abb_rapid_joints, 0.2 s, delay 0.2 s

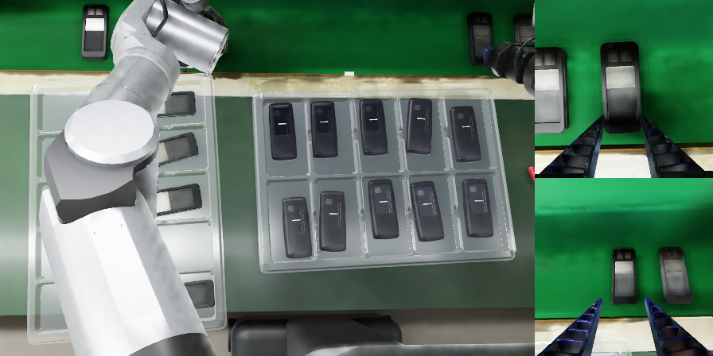R joints -27 -29 12 -84 -20 56 -71, 534 -284 69, 67 0 -74, 0 -100 0, 56. L joints -65 39 -79 -41 79 38 65, 553 280 15, 41 0 -91, 0 -100 0, 47. Camera 144 196 862, 18 -6 -98, -1 -100 6
T_ROB_R: MoveAbsJ [-26.9,-28.8,12.1,-83.6,-19.6,55.9,-71.0], vmax, fine, tool0;
T_ROB_R: g_MoveTo 56.2;
T_ROB_L: MoveAbsJ [-65.5,39.5,-79.1,-41.2,78.7,38.0,65.4], vmax, fine, tool0;
T_ROB_L: g_MoveTo 47.0;

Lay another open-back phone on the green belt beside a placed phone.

T_ROB_R: g_MoveTo 55.9;
T_ROB_L: MoveAbsJ [-65.3,38.9,-78.9,-40.0,79.1,37.9,66.1], vmax, fine, tool0;
T_ROB_L: g_MoveTo 42.5;
